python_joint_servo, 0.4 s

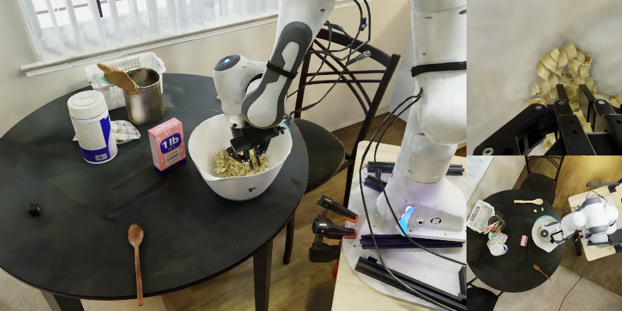R joints -1 18 -4 -142 -13 150 59, 415 -57 65, -20 -12 -97, 75 62 -23, 18. Camera 185 801 839, 25 -72 -64, -95 -32 0
arm.servo_j([-0.020, 0.307, -0.073, -2.485, -0.233, 2.615, 1.024])
arm.gripper.move(0.018)

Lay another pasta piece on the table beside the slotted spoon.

arm.servo_j([-0.020, 0.211, -0.054, -2.472, -0.198, 2.505, 1.001])
